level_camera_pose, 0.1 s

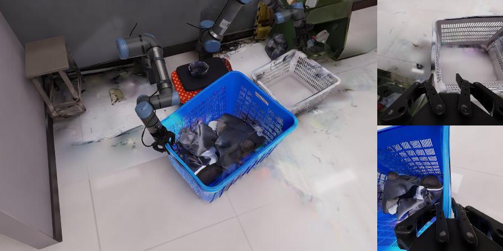R -113 1283 724, 38 89 -26, -77 15 -62, 25. L 828 1343 1622, 31 84 -44, -85 3 -53, 63. Camera 1650, -1 82 57, 100 1 0
R472821431538589474423515438025 L707836656531584456415503447063

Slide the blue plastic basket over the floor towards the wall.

R469819432538589474422515439000 L707836656531584456415503447064
